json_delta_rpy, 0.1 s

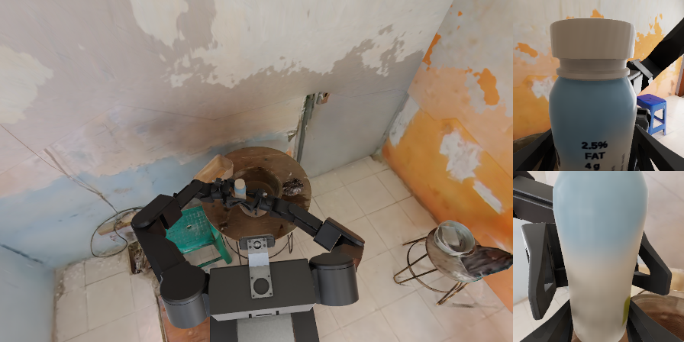R 438 40 243, 42 91 1, 91 -42 0, 43. L 435 29 281, -20 -97 12, -98 20 0, 64. Camera -164 7 1325, 56 -3 -83, -10 -99 -3

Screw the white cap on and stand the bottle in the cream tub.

{"right": {"position": {"x": 0.1, "y": 0.0, "z": -0.4}, "grip": 0.00}, "left": {"position": {"x": -0.6, "y": -0.5, "z": 0.9}, "rotation": {"roll": 1.3, "pitch": 0.0, "yaw": 0.4}, "grip": 0.66}}
